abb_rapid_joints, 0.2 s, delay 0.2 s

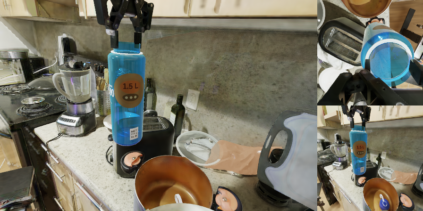R joints 1 -8 -5 -92 1 85 -112, 503 -39 640, 2 3 -100, -96 -29 -3, 62. Camera 367 -413 658, 50 77 -39, 86 -51 9
MoveAbsJ [1.1,-8.2,-5.4,-92.1,0.8,85.1,-112.3], vmax, fine, tool0;
g_MoveTo 62.4;

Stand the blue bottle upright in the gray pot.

MoveAbsJ [-4.4,7.7,-10.6,-77.5,1.5,84.6,-124.4], vmax, fine, tool0;
g_MoveTo 22.9;
